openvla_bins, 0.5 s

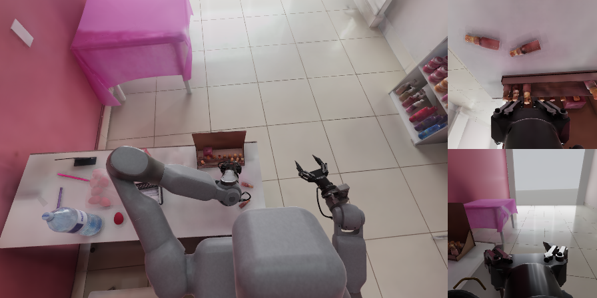R 366 44 989, -31 -70 65, 95 -29 15, 88. L 40 54 1059, 8 -34 94, -100 -4 7, 14. Camera 1045, -1 -43 -90

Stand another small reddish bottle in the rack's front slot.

128 128 128 128 128 128 255 128 130 131 128 128 128 0
